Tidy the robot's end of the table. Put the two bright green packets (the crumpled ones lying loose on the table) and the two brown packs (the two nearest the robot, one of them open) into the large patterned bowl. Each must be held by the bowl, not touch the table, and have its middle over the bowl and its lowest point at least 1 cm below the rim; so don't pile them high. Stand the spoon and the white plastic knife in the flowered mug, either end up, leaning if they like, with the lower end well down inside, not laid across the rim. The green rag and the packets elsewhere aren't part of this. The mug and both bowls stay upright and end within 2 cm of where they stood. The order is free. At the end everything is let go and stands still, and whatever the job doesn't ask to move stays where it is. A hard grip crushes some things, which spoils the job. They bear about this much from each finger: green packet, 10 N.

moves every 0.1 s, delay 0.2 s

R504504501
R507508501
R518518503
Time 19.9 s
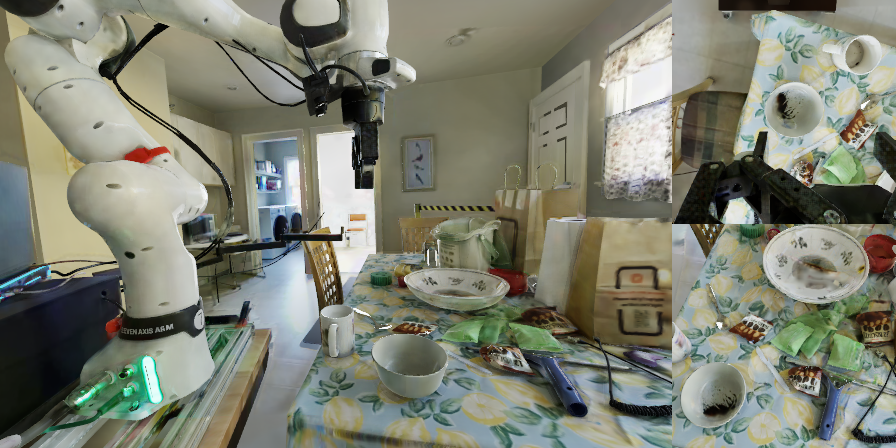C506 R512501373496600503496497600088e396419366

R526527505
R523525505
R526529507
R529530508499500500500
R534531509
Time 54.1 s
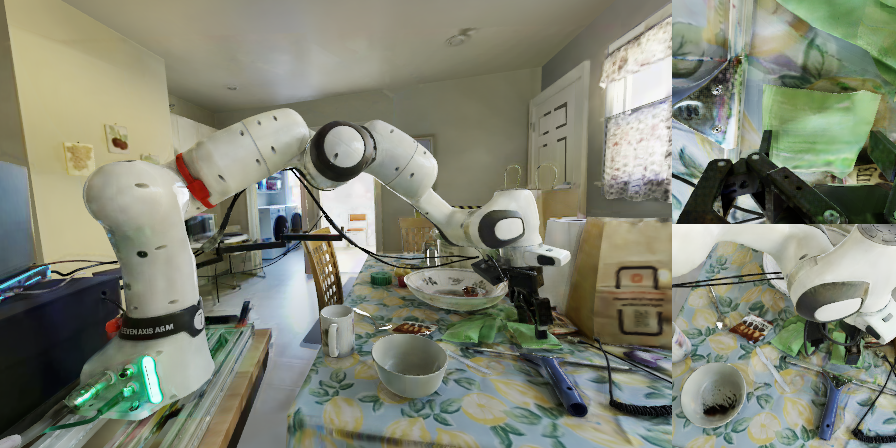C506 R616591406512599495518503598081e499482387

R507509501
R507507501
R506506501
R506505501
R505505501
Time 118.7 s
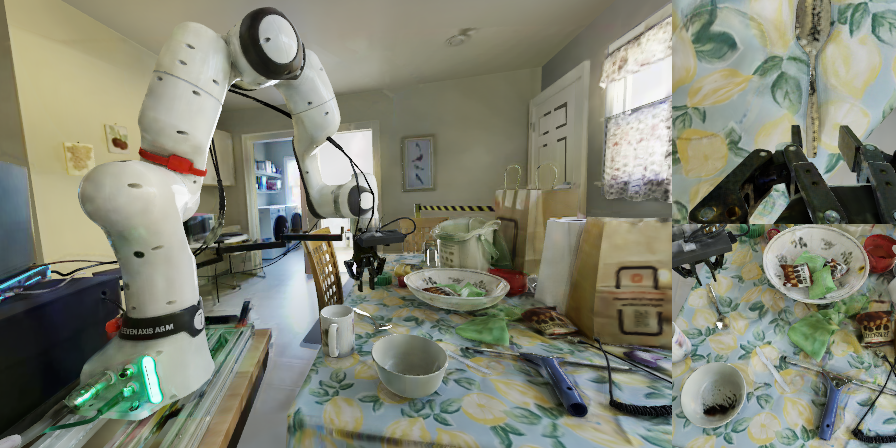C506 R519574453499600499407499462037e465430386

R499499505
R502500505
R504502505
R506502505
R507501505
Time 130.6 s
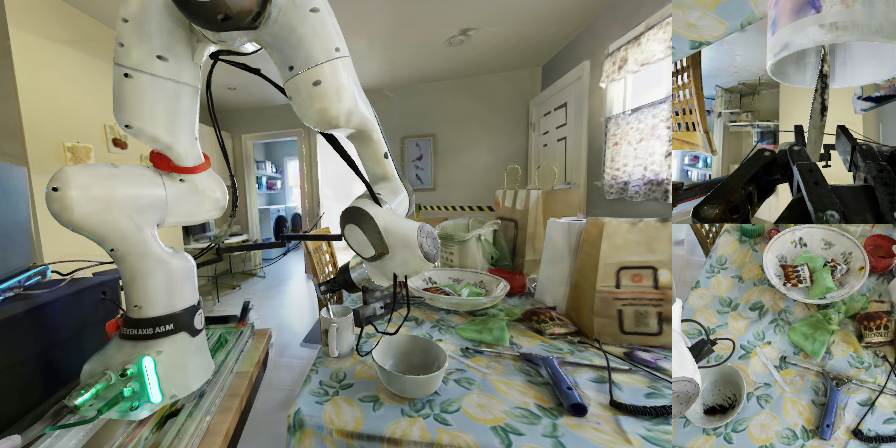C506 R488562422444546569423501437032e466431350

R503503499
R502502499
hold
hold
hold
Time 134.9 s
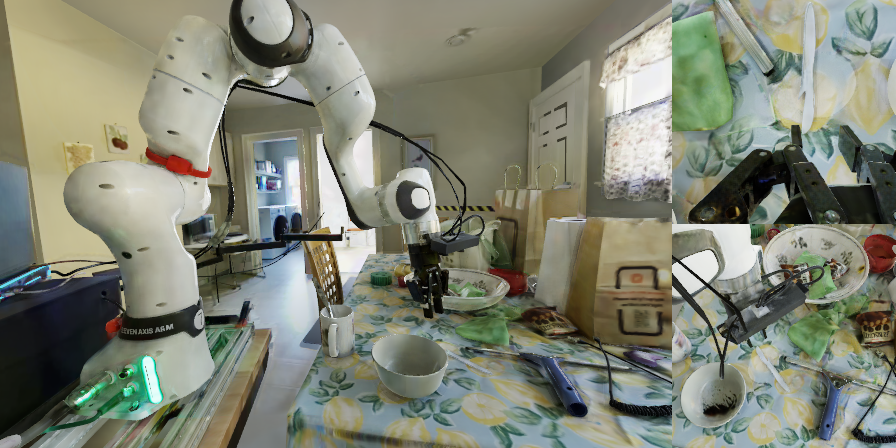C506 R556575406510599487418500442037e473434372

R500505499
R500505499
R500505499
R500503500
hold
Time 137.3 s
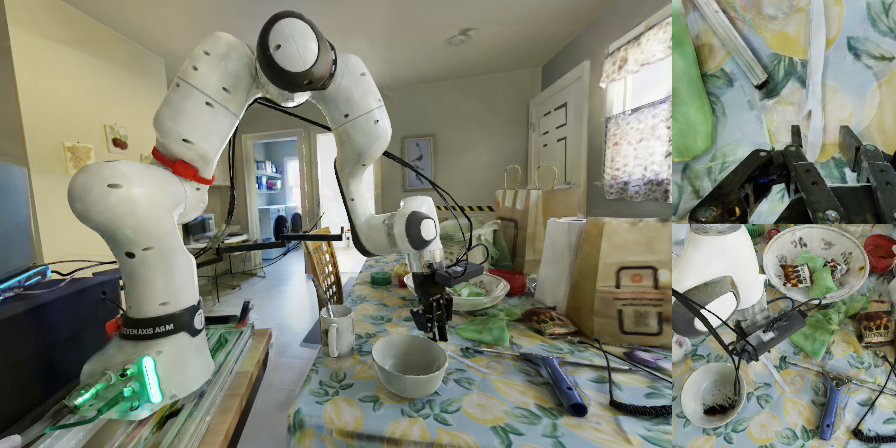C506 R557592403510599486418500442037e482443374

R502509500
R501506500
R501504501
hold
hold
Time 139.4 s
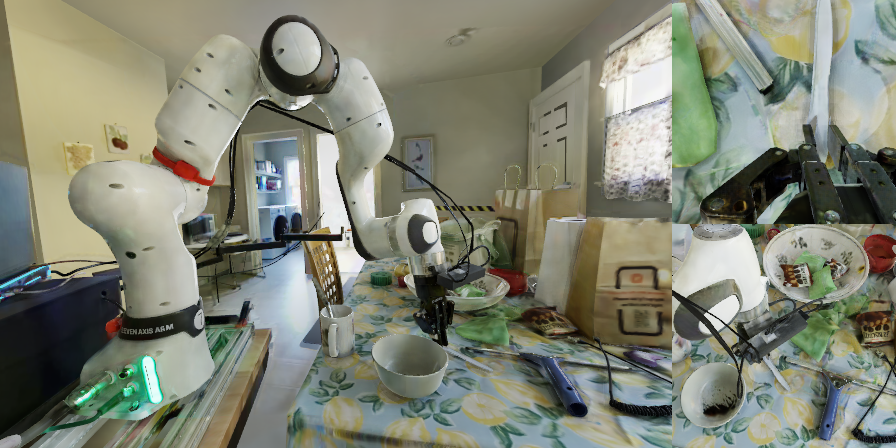C506 R559591404512598486419502442018e482443374

R485467494499500503490
R485478494499499504490
R485487494500499504490
R486491495500499504490
R488493495500499504490
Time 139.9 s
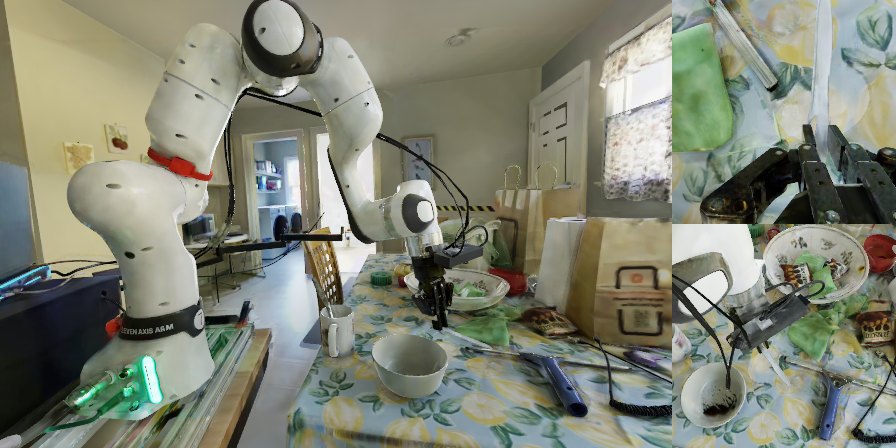C506 R559581404513598485418503443018e477437373

R489493496500499504490
R489492496500499504490
R491492496500499503490
R494494497
R496496498
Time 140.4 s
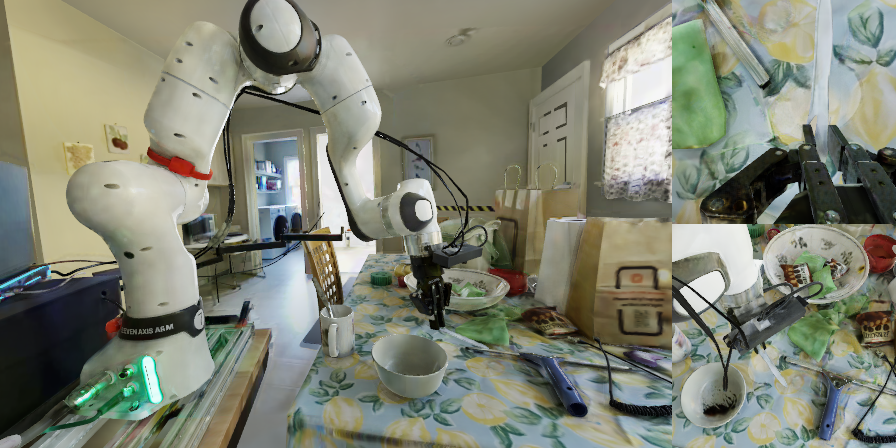C506 R556581403510598486418500443018e476436373

R498499500
hold
R501502501
R502502501
R502501501
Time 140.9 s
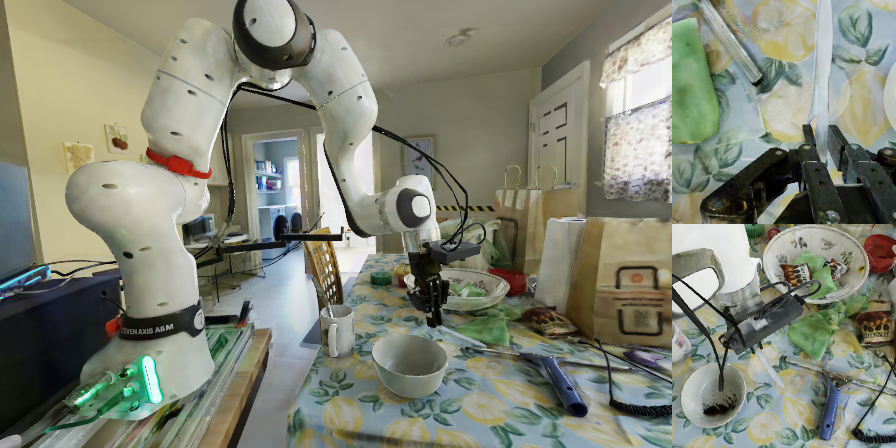C506 R555579402510598485418500443018e474435372

R502501501
R502501501
R502501501
R502501501
R502501501
R500497501501499501490
R498492501502498503490
R491478502504496507490
R485465501505494510490
R478447501507492514490
R473434500509490517490
R469427500511489518490
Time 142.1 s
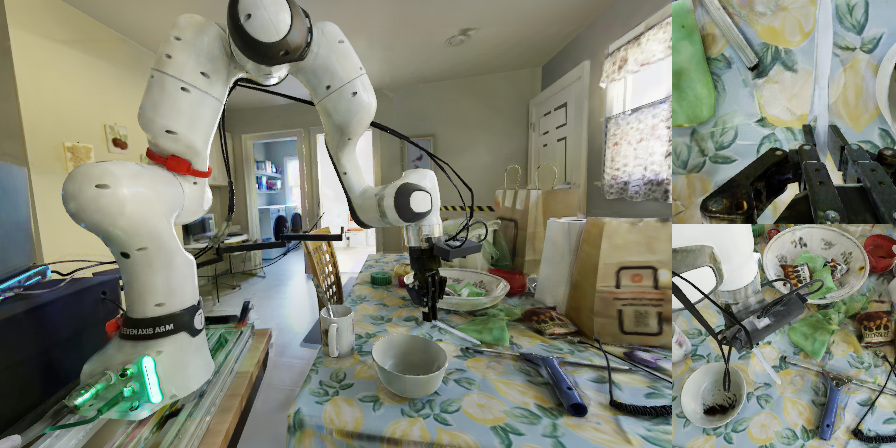C506 R551573404499600492421495439018e470432370

R467424500512488518490
R465429501513488518490
R463434501513488518490
R461449502513489517490
R460461502513491515490
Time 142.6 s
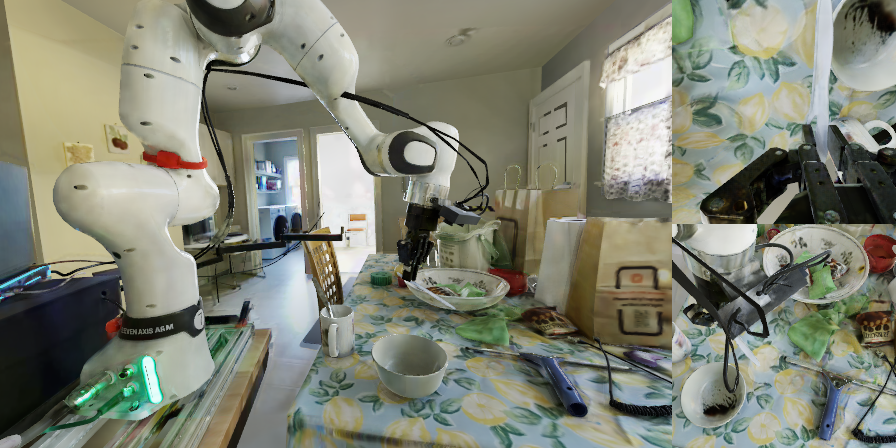C506 R538547406473596507433487427018e458424367

R464474501511493512490
R462484501511493511490
R459491501510494510490
R454495500510494510490
R466497497507496507490
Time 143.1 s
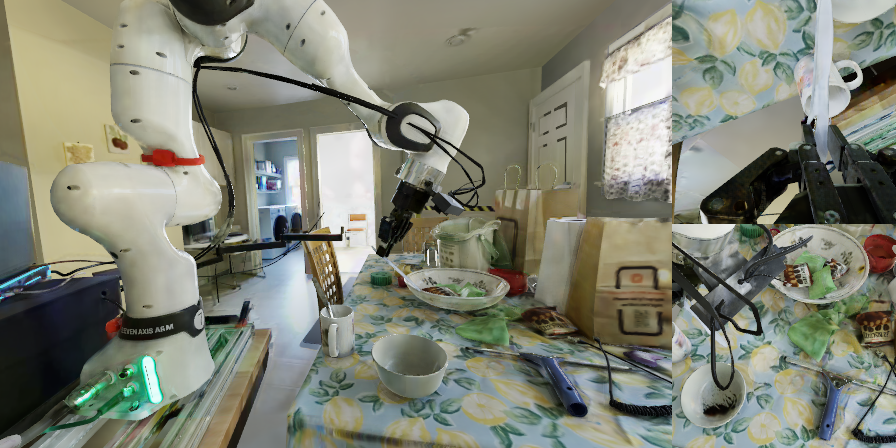C506 R523536410454587519444488418018e452421368

R464498496507496506490
R461498497508496507490
R455498498509496508490
R465499496506497506490
R464499497507497506490
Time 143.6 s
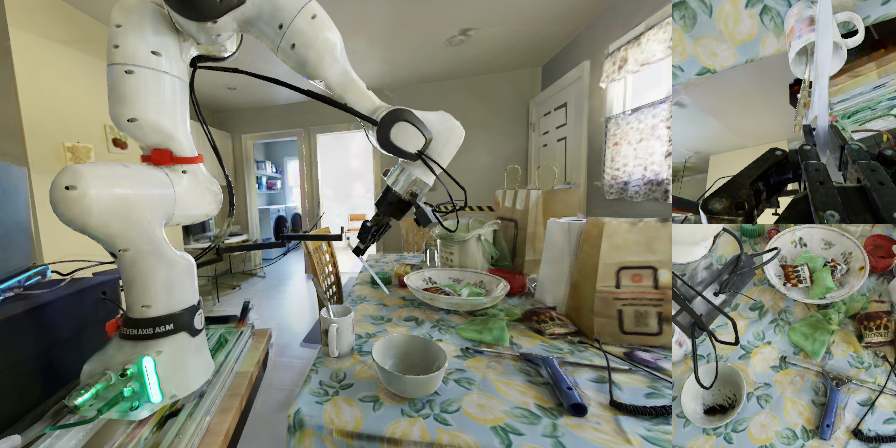C506 R508536412442577526451492413018e449420368

R461499498508497506490
R455500499509496508490
R456506497509497507490
R460511497509497507490
R474521495505498504490
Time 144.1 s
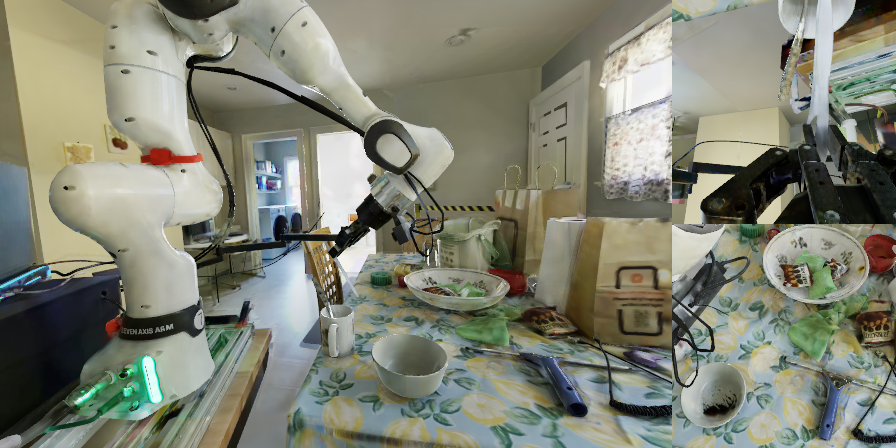C506 R493536414432566532456498410018e448419369

R486529494
R498537495
R504541495
R505536494
R506533493
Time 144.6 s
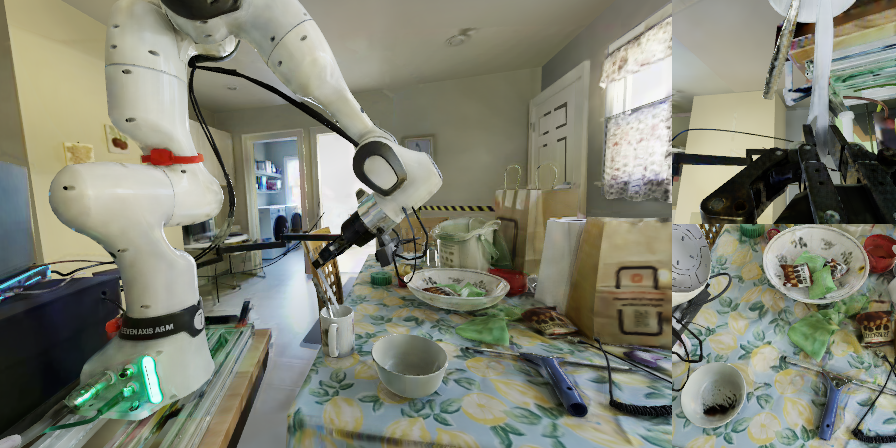C506 R486545415429561535457501410018e451421367

R506529492
R507526491
R507524491498499498490
R507521491498499498490
R507518490498499498490
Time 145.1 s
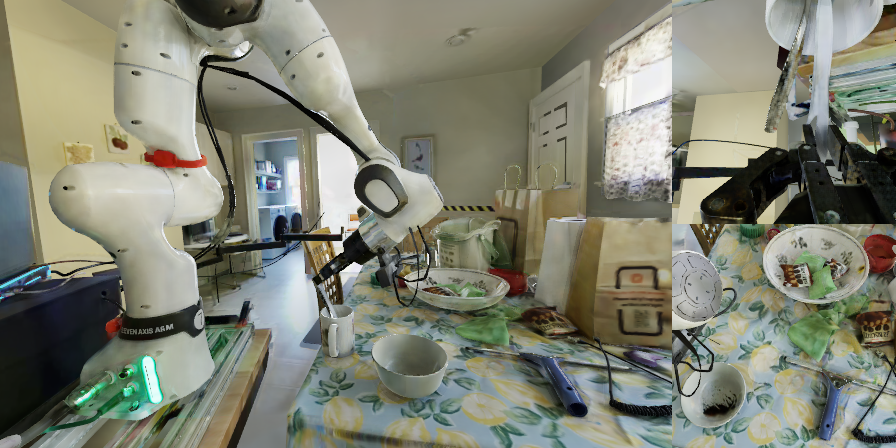C506 R486553415428560536457502410018e458424364

R507516490498499498490
R507516490498498498490
R507517490498498498490
R507516491498498498490e512508487
R507513491498498498514e510507488
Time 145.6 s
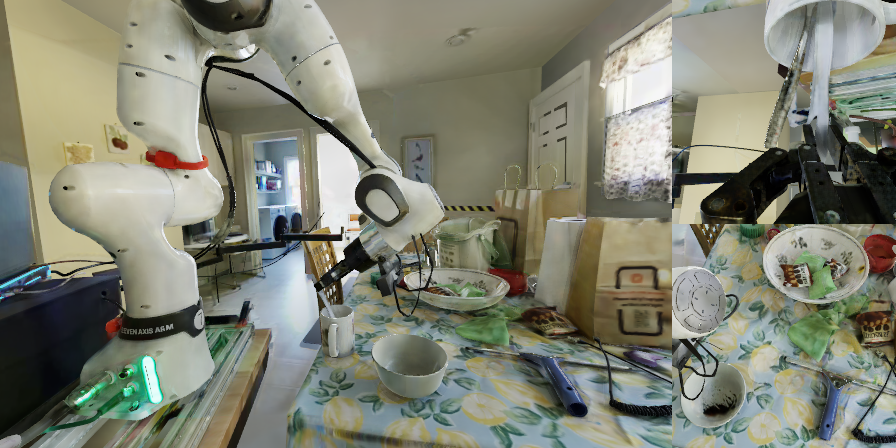C506 R486557415429560536456502410018e461426362

R508510492498499498514
R508508493497499498514
R508507494497499498506
R507506494497499498500
R506505496497500498500
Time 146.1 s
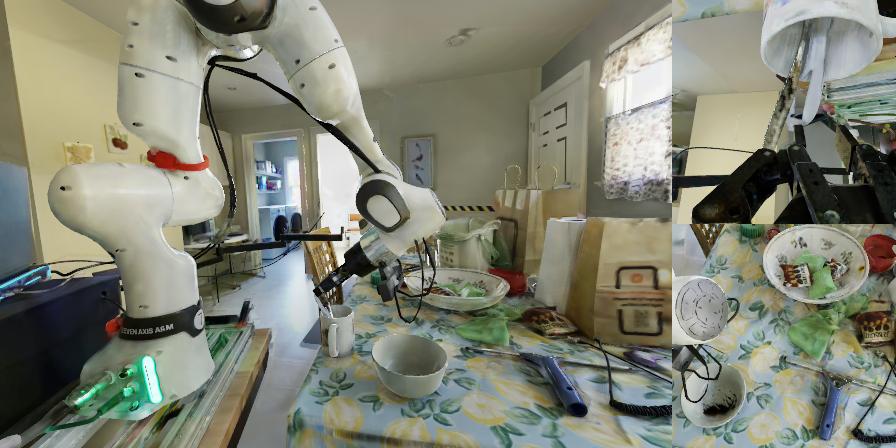C506 R486559414429560536457503410032e463427360

R504504497
R502502498
hold
hold
hold
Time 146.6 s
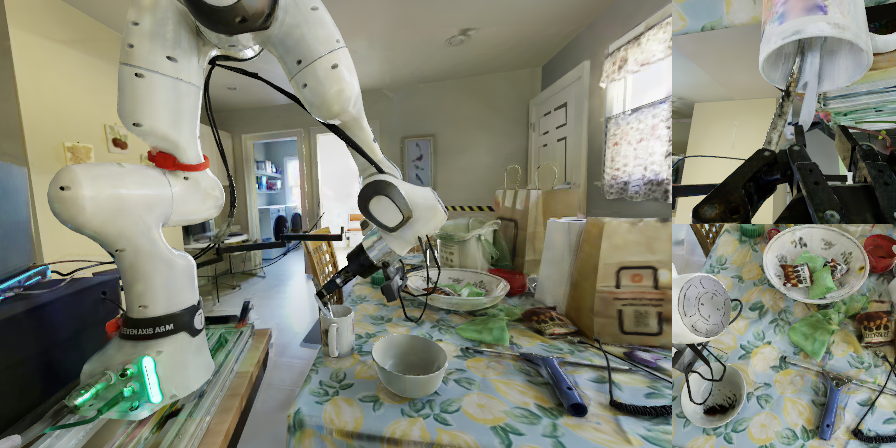C506 R488560413430562534457501410032e463427359

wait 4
R502497499
R505494497
R512484494
R519475490
R523459487500499501540
R526447485499499501540e482490500
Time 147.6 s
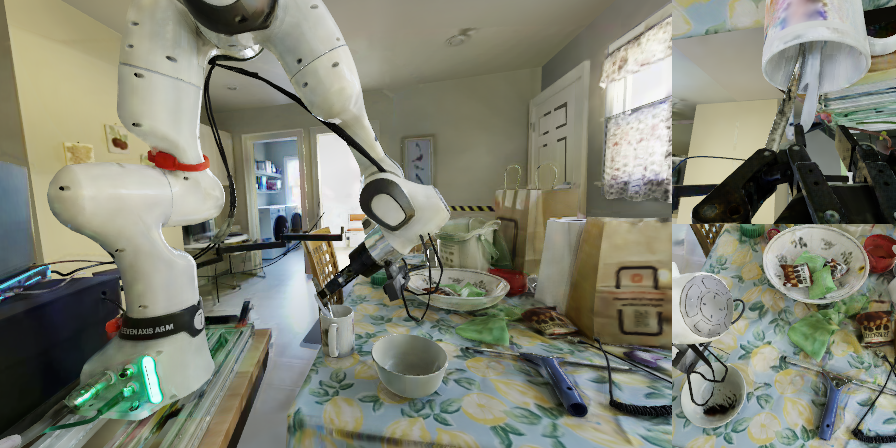C506 R491559412430563535457502410032e463427359

R521444486499499501540e477487503
R515445488499499500540
R507457491499499500535
R501468495499499500525
R497479498499499500517
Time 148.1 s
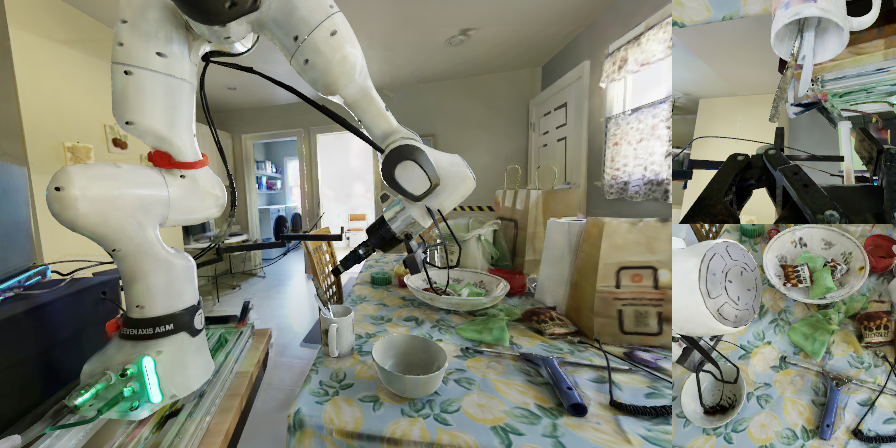C506 R500542407430562535457502410072e459425358

R495486500500500501508
R495490501
R495491501
R496492501
R496492501
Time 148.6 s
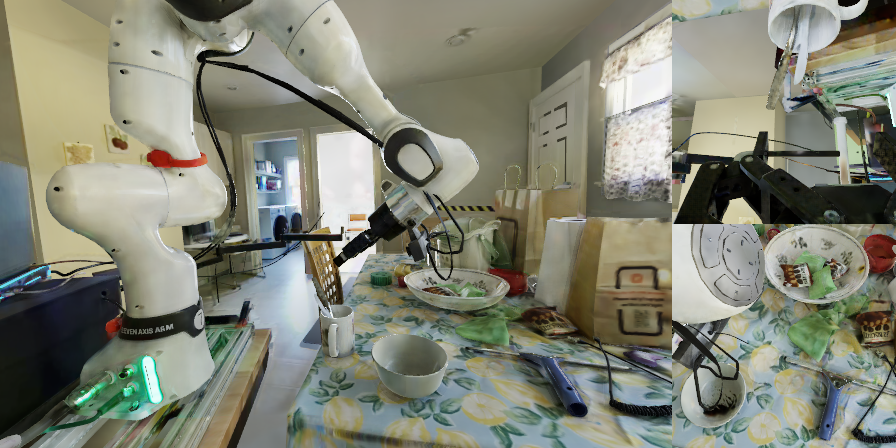C506 R500539407430563533458501409088e457423360

R497492501
R498493502
R499496501
hold
hold
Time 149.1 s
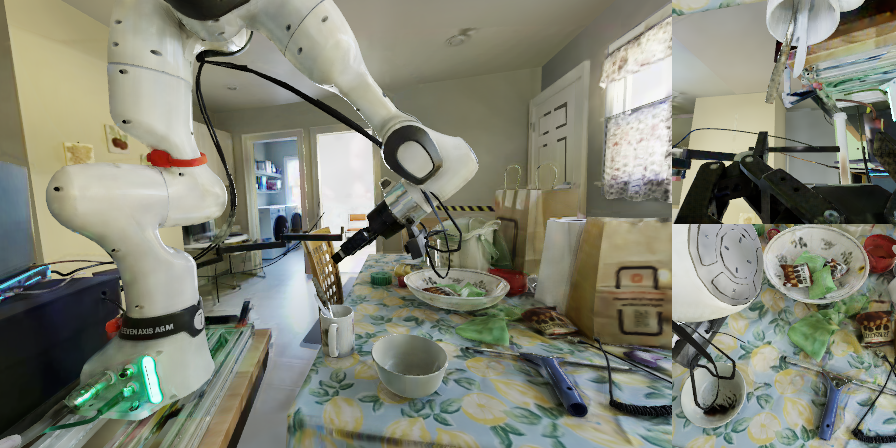C506 R499537407429562534457501410088e456423360

R499502500
R498502499
R498502499
R499502500
hold
hold
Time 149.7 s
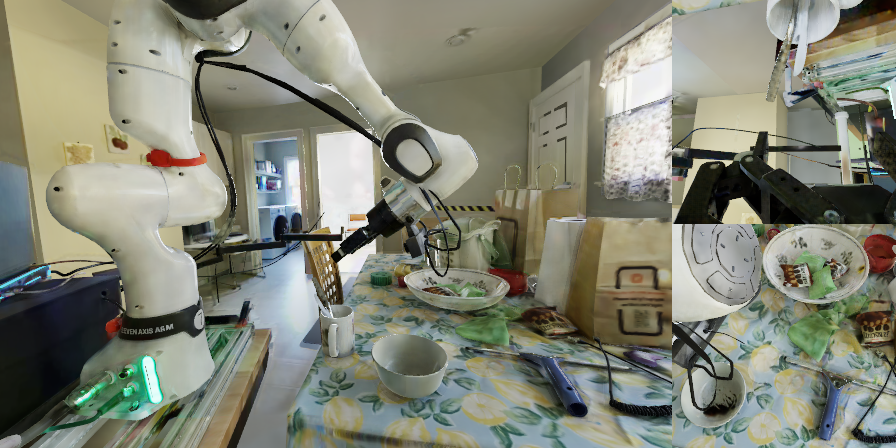C506 R499537407429562534457500410088e455423361

hold
hold
hold
hold
hold
hold
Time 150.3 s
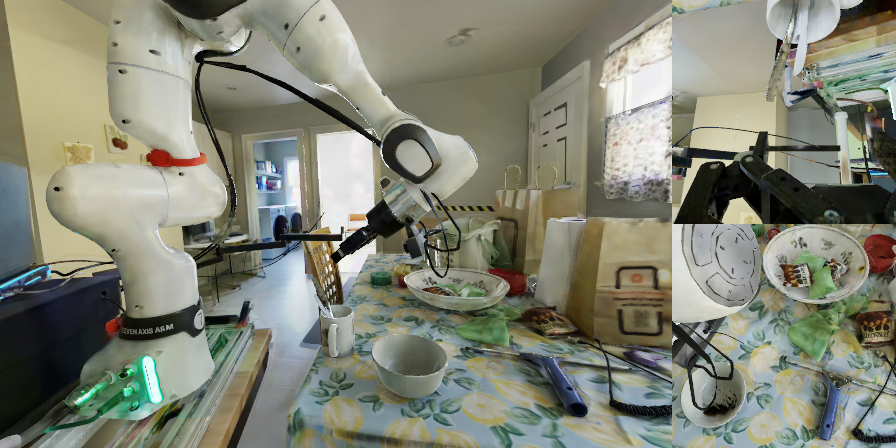C506 R499537407429562534457501410088e455423361

hold
hold
hold
hold
hold
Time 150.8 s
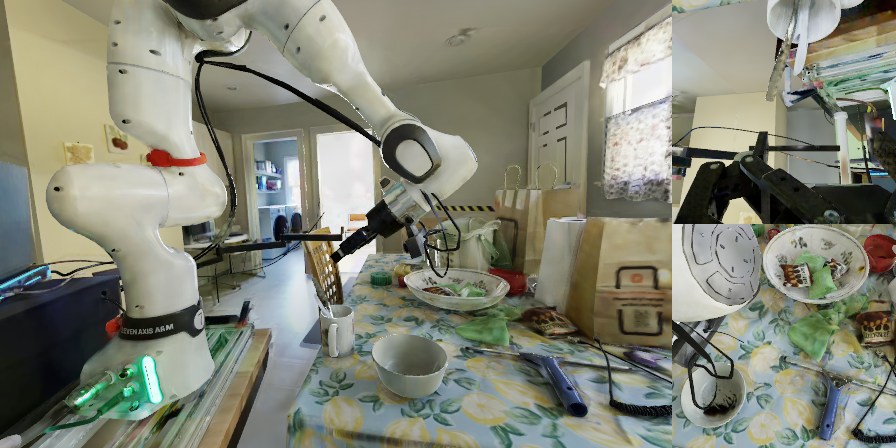C506 R499537407429562534457501410088e455423361

done
